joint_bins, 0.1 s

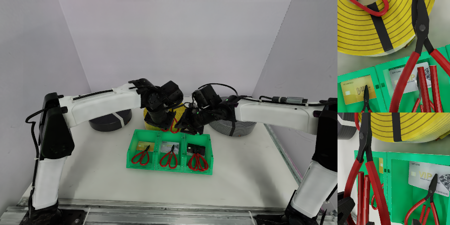R joints 45 101 78 -26 -15 61, 307 -33 170, 27 64 -72, -7 -74 -67, 30. L joints -55 119 113 -64 -17 -32, 317 39 178, 43 -10 -90, -33 -94 -5, 8. Camera -170 7 662, 76 1 -65, 2 -100 1

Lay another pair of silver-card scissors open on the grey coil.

128 128 128 128 128 129 83 128 128 128 128 128 128 0
